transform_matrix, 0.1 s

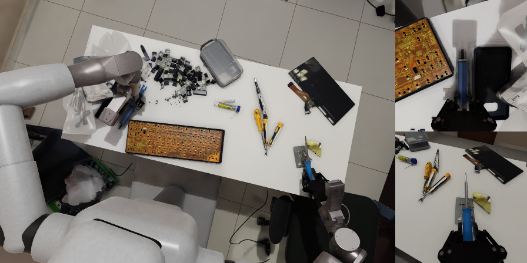R 275 -484 35, 72 31 -62, 40 -92 0, 22. L 363 198 16, -27 14 -95, 30 95 6, 19. Camera 238 -92 1024, 9 3 -100, 23 -97 -1
right matrix: 0.570 0.397 0.719 0.275 0.249 -0.918 0.309 -0.484 0.783 0.003 -0.622 0.035; gripper: 0.022
left matrix: -0.915 0.299 -0.269 0.363 0.269 0.952 0.142 0.198 0.299 0.058 -0.952 0.016; gripper: 0.019

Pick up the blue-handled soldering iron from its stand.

right matrix: 0.570 0.395 0.720 0.274 0.248 -0.919 0.308 -0.484 0.783 0.003 -0.622 0.035; gripper: 0.000
left matrix: -0.916 0.298 -0.269 0.363 0.268 0.953 0.142 0.199 0.299 0.058 -0.952 0.017; gripper: 0.000
